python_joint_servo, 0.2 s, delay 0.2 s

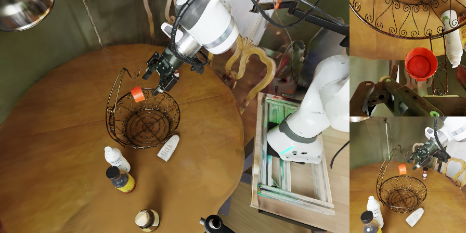R joints 4 -7 -1 -139 78 149 -107, 579 89 276, 53 52 -67, -70 71 0, 82. Camera 363 465 732, 16 -52 -84, -95 -30 0
arm.servo_j([0.063, -0.114, -0.015, -2.419, 1.354, 2.601, -1.875])
arm.gripper.move(0.082)

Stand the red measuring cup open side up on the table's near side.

arm.servo_j([0.084, -0.017, 0.003, -2.352, 1.421, 2.636, -1.923])
arm.gripper.move(0.081)
